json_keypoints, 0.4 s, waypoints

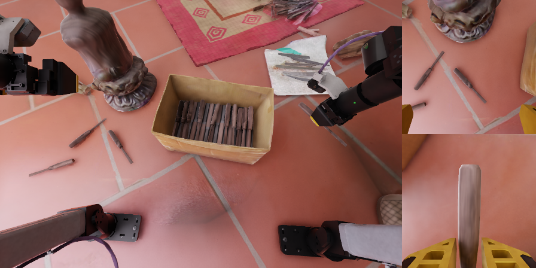R 320 -303 143, 15 17 -97, 60 -80 -5, 17. L 278 346 301, 45 -1 -89, 2 -100 2, 93. Camera 57 1 559, 42 6 -90, 6 -100 -4
{"right": {"points": [301.5, -323.5, 259.9, 308.9, -288.2, 143.9, 330.7, -317.6, 142.2]}, "left": {"points": [224.3, 346.7, 408.3, 279.0, 289.1, 302.1, 277.2, 402.0, 299.9]}}

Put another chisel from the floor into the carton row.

{"right": {"points": [298.3, -261.5, 301.1, 327.0, -236.1, 186.9, 335.4, -254.2, 186.8]}, "left": {"points": [224.2, 346.7, 408.4, 278.9, 289.0, 302.2, 277.0, 401.9, 300.0]}}
